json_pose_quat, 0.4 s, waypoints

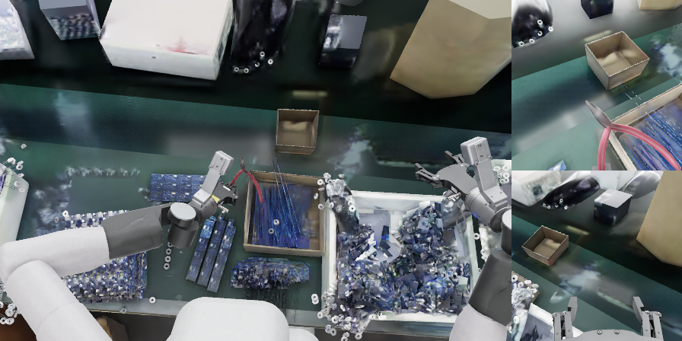R 469 -422 292, 76 31 -58, 40 -92 3, 70. L 465 58 95, 60 -37 -71, -51 -86 2, 7. Camera 73 -17 1247, 36 1 -93, 3 -100 0
{"right": {"position": [0.469, -0.422, 0.292], "rotation": [0.078, -0.868, -0.189, -0.452], "gripper": 0.070}, "left": {"position": [0.465, 0.058, 0.095], "rotation": [0.110, 0.893, -0.239, 0.365], "gripper": 0.007}}

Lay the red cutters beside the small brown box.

{"left": {"position": [0.518, 0.056, 0.112], "rotation": [0.053, 0.965, -0.119, 0.229], "gripper": 0.000}}
